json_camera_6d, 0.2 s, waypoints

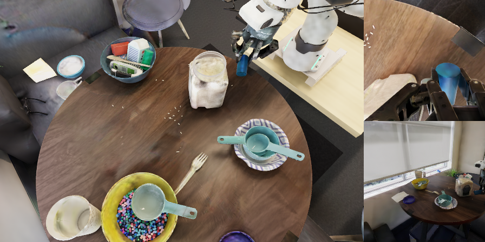R 188 -187 711, -15 44 88, 98 20 7, 30. Camera 626, -1 -46 -89
{"arm": {"position": [0.188, -0.187, 0.711], "rotation": [0.143, -0.873, 0.465, 0.978, 0.198, 0.071], "gripper": 0.030}}

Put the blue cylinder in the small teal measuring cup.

{"arm": {"position": [0.202, -0.166, 0.677], "rotation": [-0.001, -0.952, 0.306, 0.976, 0.067, 0.209], "gripper": 0.000}}
